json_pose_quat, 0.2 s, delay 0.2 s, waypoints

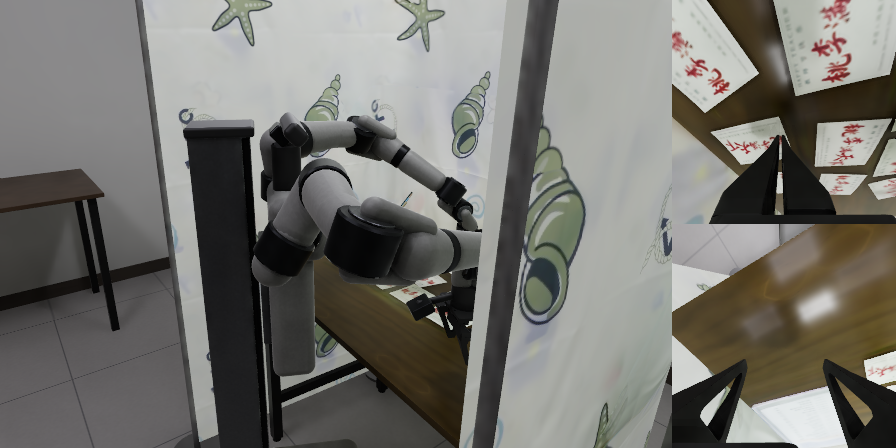R 342 -214 80, -2 -1 -100, 2 100 -1, 89. L 529 198 36, 3 8 -100, -99 -9 -4, 3. Base. Camera -23 -947 616, 15 93 -34, 99 -16 0
{"right": {"position": [0.342, -0.214, 0.080], "rotation": [0.008, -0.011, -1.000, 0.007], "gripper": 0.089}, "left": {"position": [0.529, 0.198, 0.036], "rotation": [0.041, -0.740, 0.672, 0.014], "gripper": 0.003}, "base": [0.000, 0.000, 0.000]}

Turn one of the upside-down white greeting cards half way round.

{"right": {"position": [0.342, -0.214, 0.079], "rotation": [0.008, -0.011, -1.000, 0.008]}, "left": {"position": [0.530, 0.196, 0.028], "rotation": [0.043, -0.758, 0.651, 0.018], "gripper": 0.002}, "base": [0.000, 0.000, 0.001]}
